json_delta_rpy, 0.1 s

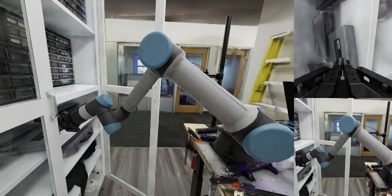R 849 -52 81, 84 6 -54, -53 -4 -84, 2. Camera 389 460 371, 3 -98 -21, -100 -4 4

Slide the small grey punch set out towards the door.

{"arm": {"position": {"x": 16.2, "y": 2.2, "z": -3.5}, "grip": 0.00}}
